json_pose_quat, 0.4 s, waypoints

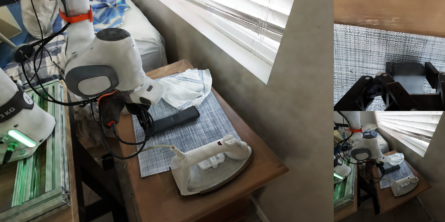R 317 -78 25, 0 0 -100, 6 100 0, 52. Camera 280 -498 542, 19 65 -73, 90 -41 -13
{"arm": {"position": [0.317, -0.078, 0.025], "rotation": [0.002, 0.030, 1.000, 0.002], "gripper": 0.052}}

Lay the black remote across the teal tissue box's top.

{"arm": {"position": [0.319, -0.079, 0.058], "rotation": [-0.074, 0.030, 0.997, 0.005], "gripper": 0.013}}
